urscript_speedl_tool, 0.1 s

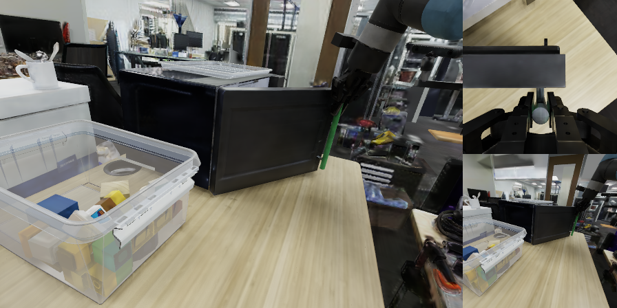R 291 120 625, -14 96 25, 87 0 50, 14. Camera 332, 4 41 91, 99 -10 0

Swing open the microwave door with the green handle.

speedl(in_tool([-0.033, -0.005, -0.010, -0.04, 0.00, 0.10]), a=5)
rq_move(255)
